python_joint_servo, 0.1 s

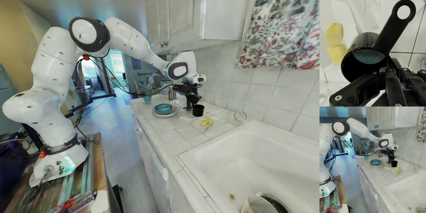R joints -6 34 -9 -90 8 138 -13, 740 -166 305, 24 -5 -97, 8 100 -3, 5. Camera 214 -600 585, 46 80 -38, 85 -52 -7
arm.servo_j([-0.099, 0.589, -0.150, -1.570, 0.136, 2.400, -0.226])
arm.gripper.move(0.005)

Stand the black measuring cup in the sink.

arm.servo_j([-0.098, 0.597, -0.151, -1.561, 0.134, 2.406, -0.222])
arm.gripper.move(0.000)
